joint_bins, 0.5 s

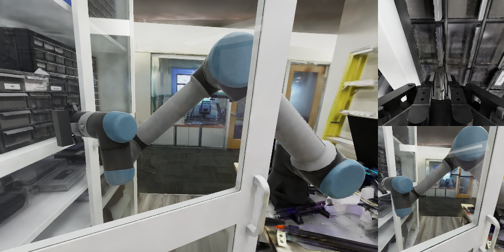R joints -174 -42 85 -217 -121 -87, 818 90 53, 90 -42 -9, 8 -4 100, 16. Camera 383 581 166, 3 -98 -20, -100 -5 5

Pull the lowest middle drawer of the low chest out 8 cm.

128 130 124 130 128 128 48
